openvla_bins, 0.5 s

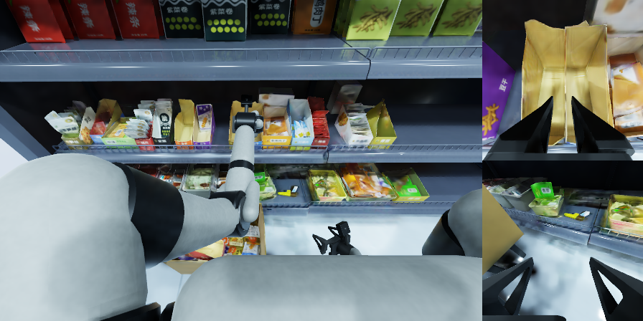R 352 312 796, -42 -26 87, 90 -23 37, 90. L 19 -148 785, 2 -15 99, 100 4 -1, 29. Base. Camera 547, -1 -70 -72

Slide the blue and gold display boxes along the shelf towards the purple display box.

128 128 128 128 128 128 253 128 133 158 127 129 127 84 128 128 128
